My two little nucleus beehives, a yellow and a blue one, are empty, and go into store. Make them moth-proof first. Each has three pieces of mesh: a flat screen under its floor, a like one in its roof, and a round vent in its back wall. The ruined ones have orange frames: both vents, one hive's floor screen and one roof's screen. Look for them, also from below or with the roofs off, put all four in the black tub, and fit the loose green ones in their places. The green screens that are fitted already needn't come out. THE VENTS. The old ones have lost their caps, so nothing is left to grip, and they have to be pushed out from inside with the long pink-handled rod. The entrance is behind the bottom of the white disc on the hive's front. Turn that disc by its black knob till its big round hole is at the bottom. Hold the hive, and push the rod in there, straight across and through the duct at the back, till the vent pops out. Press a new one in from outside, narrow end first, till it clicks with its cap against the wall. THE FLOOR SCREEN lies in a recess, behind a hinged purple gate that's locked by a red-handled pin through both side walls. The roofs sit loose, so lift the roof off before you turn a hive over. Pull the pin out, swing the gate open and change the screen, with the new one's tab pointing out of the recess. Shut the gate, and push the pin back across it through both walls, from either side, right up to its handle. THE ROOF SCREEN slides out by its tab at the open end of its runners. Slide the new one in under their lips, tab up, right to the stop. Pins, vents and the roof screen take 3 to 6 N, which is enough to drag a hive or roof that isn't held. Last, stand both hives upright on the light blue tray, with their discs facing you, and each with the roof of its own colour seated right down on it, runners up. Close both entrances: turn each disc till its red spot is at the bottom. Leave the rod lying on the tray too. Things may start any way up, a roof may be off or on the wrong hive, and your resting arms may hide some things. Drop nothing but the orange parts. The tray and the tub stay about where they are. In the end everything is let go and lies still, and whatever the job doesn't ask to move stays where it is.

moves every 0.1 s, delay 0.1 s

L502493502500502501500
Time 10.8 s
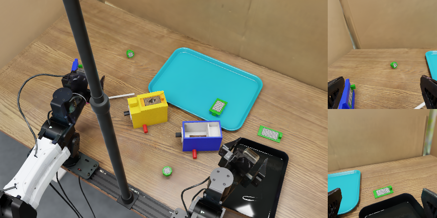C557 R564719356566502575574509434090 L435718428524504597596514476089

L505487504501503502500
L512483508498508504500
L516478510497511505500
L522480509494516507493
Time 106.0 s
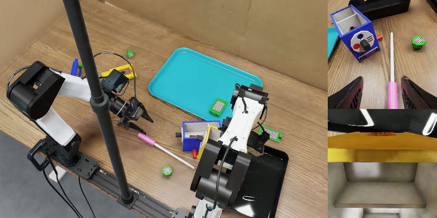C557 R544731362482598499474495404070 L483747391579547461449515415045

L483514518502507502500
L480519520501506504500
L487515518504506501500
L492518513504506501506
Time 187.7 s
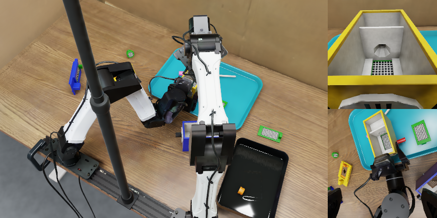C557 R521700415498589546561538430090 L523752439547527584587501451070

hold
hold
hold
hold
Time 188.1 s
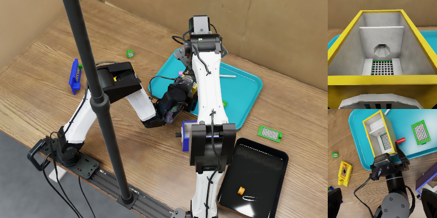C557 R521700415498589546561538430090 L523752439546528584588502452070

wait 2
L500503500
L501505500
L501510500
L501511500
L501511500
L501510500
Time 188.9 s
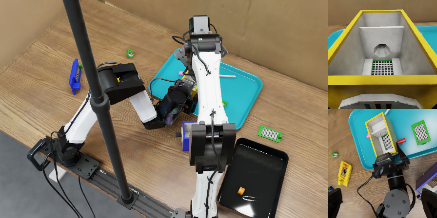C557 R521700415498589546561538430090 L523756439546529584588502452070

L501506500
L500506499
L499505499
L499504499
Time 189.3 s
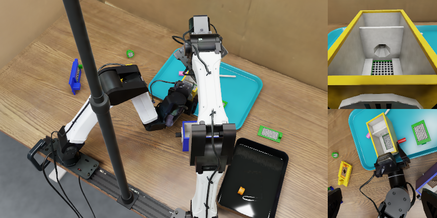C557 R521700415498589546561538430090 L523757439546527585588501452070

L499504499499501501520
L499504498499501501520
L499504498500501501517
L498506497
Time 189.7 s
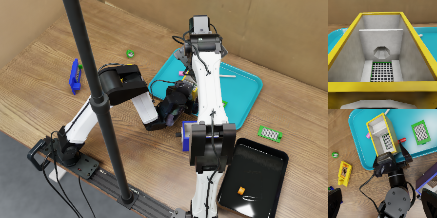C557 R521700415498589546561538430090 L524757440546526585588500452088

L497508497
L497508497
L495508488498502503500
L493507479498503504500
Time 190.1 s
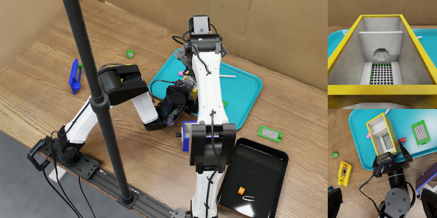C557 R521700415498589546561538430090 L524756439546526585588500452088

L490503474499503503500
L492494473
L489484472500503500500
L484478471500503501500
